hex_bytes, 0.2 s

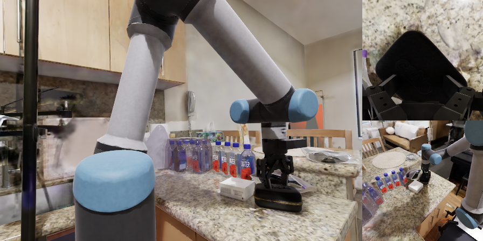R 311 212 591, 0 100 0, -93 0 -37, 66. Camera 280, 0 -2 100, 100 4 0

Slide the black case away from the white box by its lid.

85A836803800800800385
